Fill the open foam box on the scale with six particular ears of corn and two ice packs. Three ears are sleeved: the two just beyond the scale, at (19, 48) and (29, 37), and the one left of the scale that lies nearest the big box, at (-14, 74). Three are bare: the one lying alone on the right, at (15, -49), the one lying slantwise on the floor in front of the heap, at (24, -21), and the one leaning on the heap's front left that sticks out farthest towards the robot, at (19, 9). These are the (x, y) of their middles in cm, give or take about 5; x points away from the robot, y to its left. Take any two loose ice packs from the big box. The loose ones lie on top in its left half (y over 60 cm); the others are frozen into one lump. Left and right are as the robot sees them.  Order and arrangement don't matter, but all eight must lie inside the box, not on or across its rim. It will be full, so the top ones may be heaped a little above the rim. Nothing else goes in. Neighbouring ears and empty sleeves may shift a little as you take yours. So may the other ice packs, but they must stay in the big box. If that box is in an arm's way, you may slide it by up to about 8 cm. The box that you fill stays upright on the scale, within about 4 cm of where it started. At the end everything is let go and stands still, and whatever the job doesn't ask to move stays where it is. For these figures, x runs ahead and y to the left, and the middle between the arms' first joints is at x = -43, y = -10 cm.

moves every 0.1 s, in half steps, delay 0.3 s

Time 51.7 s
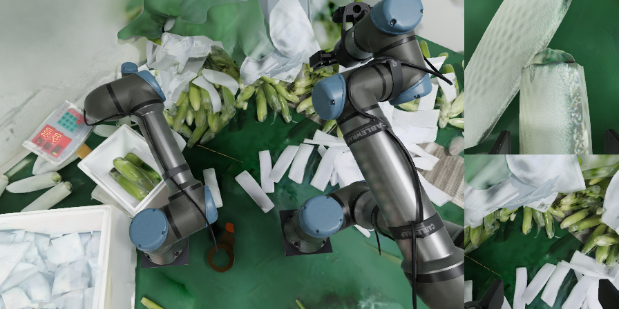C562 R572649403495587548600500509088 L362808468474593475462514591087

L495512495500500500460
L497506497500500500460
L499500498500500500460
L499500498498500500460
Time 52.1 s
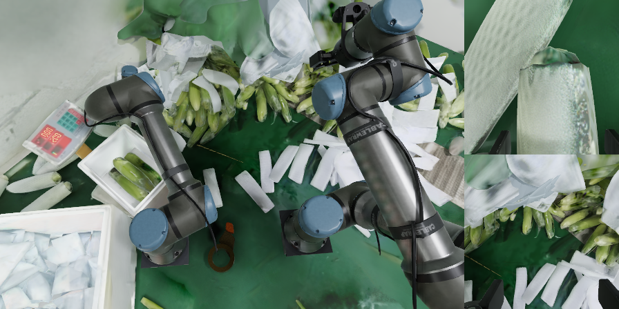C562 R572649403495587548600500509088 L361812467474593475462514591087

L499500498498500500460
L499500498498500500460
L500500498500500500460
hold
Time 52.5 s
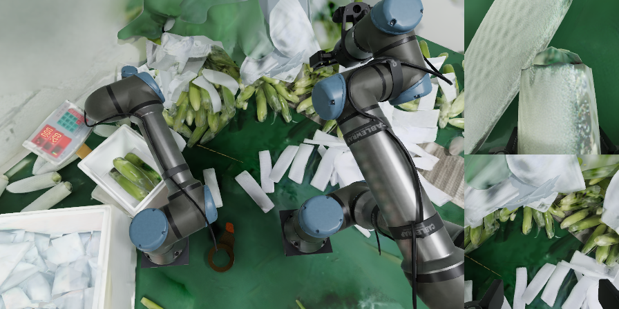C562 R572649403495587548600500509088 L361812467474593475462514591067

hold
hold
hold
L491478496495500511490
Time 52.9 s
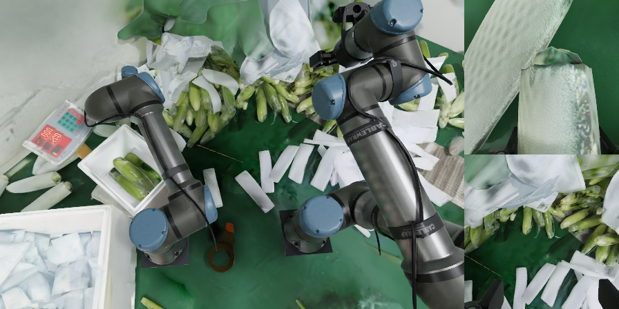C562 R572649403495587548600500509088 L361812467474593475462514591067

L481456493492500523490
L461426491488500532490
L447410489488502532490
L440398484492508525490
L441392480496514516490
